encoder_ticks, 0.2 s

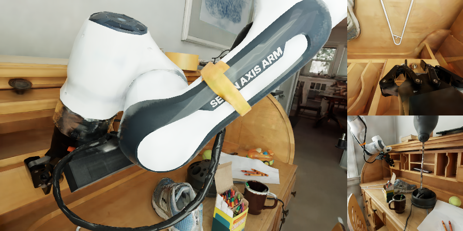R joints 18 35 2 -96 -32 156 49, 743 256 190, 49 -4 -87, 7 100 -1, 45. Camera 359 468 451, 52 -82 -25, -83 -55 10
2256,2445,2070,956,1689,3820,2608,45

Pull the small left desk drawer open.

2249,2448,2074,959,1690,3828,2596,46
